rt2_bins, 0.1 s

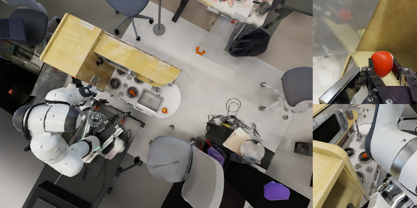R 430 410 244, 48 84 -24, 84 -37 39, 37. Camera 492 -351 1275, 7 4 -100, 49 -87 0

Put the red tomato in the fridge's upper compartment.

0 134 128 125 129 132 119 254
